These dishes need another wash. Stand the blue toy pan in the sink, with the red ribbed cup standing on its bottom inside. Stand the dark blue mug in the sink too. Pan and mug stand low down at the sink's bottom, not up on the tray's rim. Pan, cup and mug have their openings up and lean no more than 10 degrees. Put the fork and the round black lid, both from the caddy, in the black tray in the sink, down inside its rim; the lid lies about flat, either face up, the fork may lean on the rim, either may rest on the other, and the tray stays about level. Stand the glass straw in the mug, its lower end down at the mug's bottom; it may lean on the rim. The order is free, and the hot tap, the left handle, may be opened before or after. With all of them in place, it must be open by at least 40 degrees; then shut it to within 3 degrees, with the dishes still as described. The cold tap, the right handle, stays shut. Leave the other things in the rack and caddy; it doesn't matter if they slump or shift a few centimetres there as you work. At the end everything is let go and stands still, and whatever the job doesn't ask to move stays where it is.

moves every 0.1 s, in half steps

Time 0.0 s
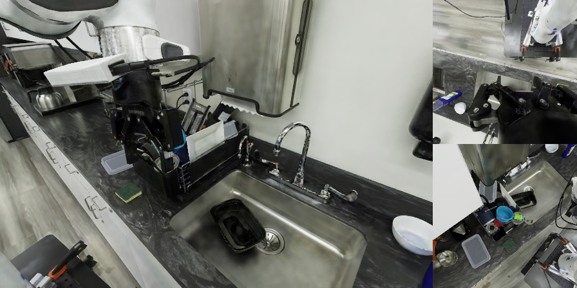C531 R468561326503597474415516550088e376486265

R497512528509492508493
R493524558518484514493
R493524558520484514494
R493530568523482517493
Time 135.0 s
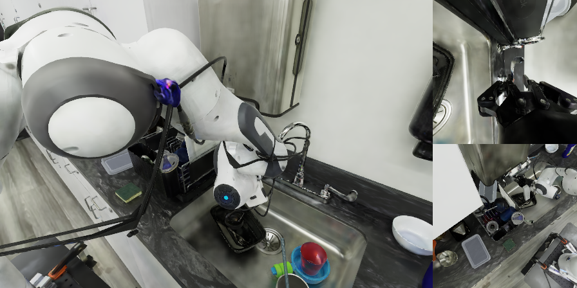C531 R539626419540536584528408526037e460515314

R520520524503504494500
R518520524503504496500
R516520523503504496500
R515518519
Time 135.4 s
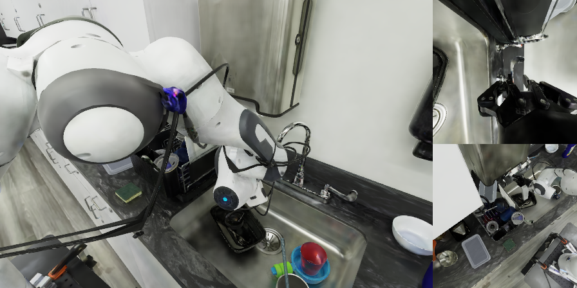C531 R541627421542533584526406524037e461517315

R512516514
R508516510
R507514507
R507512507
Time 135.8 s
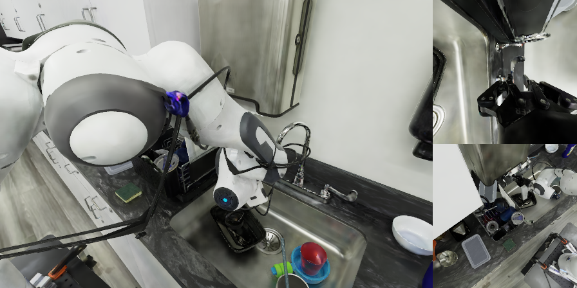C531 R541627422543532584525406523037e462519316

R505512507
R503510505
R502508502
R500504500
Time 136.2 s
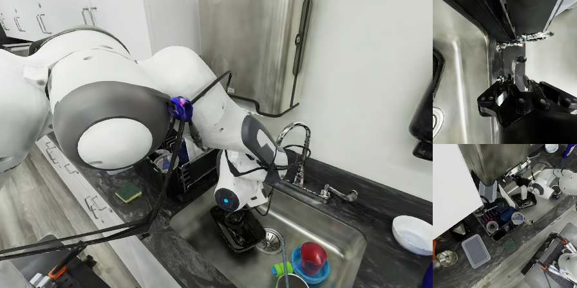C531 R542629423543532584525406522037e463520317

hold
hold
hold
hold
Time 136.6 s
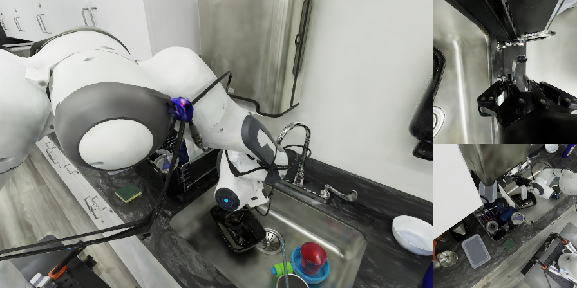C531 R542629423543533584526406523037e463521317

hold
hold
R510506522
R520512543
R523516549
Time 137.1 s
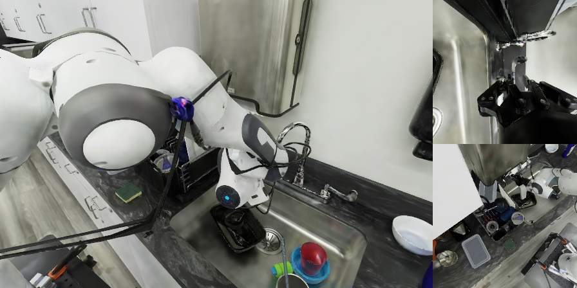C531 R543629424543533584525406524037e463521317

R525524552
R526528546
R529528538
R529526532
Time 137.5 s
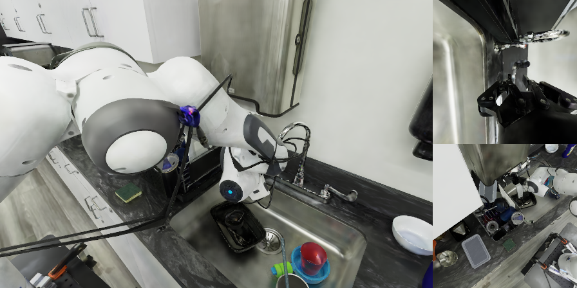C531 R545631432543533584524406524037e464527322

R524520523
R521518520
R519516518
R517516517
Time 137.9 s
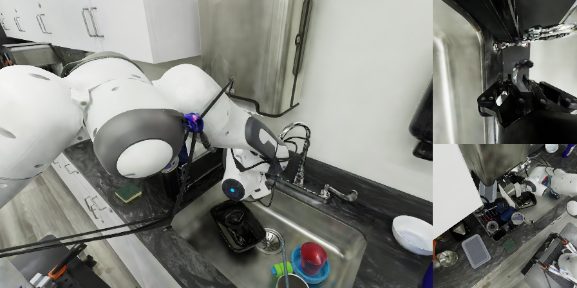C531 R547632435544533584524406524037e465530324

R517516517
R515516519
R513514515
R511512508
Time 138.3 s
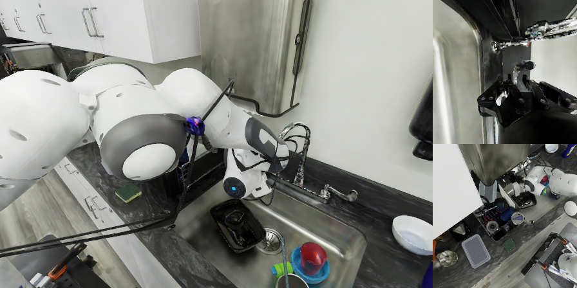C531 R549633437544533584525406524037e465533326

R507512503
R506510501
R506510499
R504508501
